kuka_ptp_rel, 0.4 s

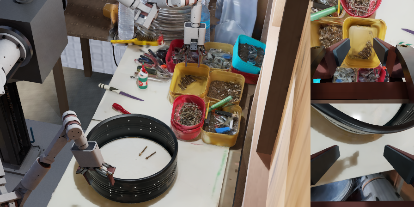R joints 131 -50 -102 -118 55 125 -55, 389 -400 144, 26 1 -97, 97 -1 26, 78. L joints -143 -82 131 -88 -46 120 32, 584 248 214, 0 -5 -100, -99 -13 1, 45. Camera 833 -1424 1559, -17 71 -68, 97 24 0

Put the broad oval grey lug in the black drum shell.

L: PTP_REL {A1 -1.24, A2 6.37, A3 -5.17, A4 8.37, A5 2.52, A6 -3.07, A7 8.14}
L: GRIP(46.7)
